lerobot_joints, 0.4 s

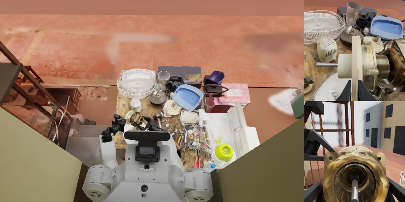R joints 8 -3 19 97 -9 9 47, 481 96 349, 42 88 20, 90 -43 -1, 72. L joints -18 -2 14 -124 -8 43 46, 479 204 357, 77 -47 -43, -42 -88 20, 8. Camera -106 -38 1623, 51 3 -86, 2 -100 -2
{"right_j1.pos": 7.7, "right_j2.pos": -3.1, "right_j3.pos": 19.2, "right_j4.pos": 96.9, "right_j5.pos": -9.0, "right_j6.pos": 9.0, "right_j7.pos": 46.8, "right_grip.pos": 80, "left_j1.pos": -17.9, "left_j2.pos": -2.2, "left_j3.pos": 13.9, "left_j4.pos": -124.3, "left_j5.pos": -8.3, "left_j6.pos": 43.5, "left_j7.pos": 45.9, "left_grip.pos": 9}

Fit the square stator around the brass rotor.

{"right_j1.pos": 6.7, "right_j2.pos": -3.0, "right_j3.pos": 20.0, "right_j4.pos": 95.2, "right_j5.pos": -9.0, "right_j6.pos": 10.0, "right_j7.pos": 45.7, "right_grip.pos": 34, "left_j1.pos": -17.9, "left_j2.pos": -2.2, "left_j3.pos": 13.9, "left_j4.pos": -124.3, "left_j5.pos": -8.3, "left_j6.pos": 43.5, "left_j7.pos": 45.9, "left_grip.pos": 0}
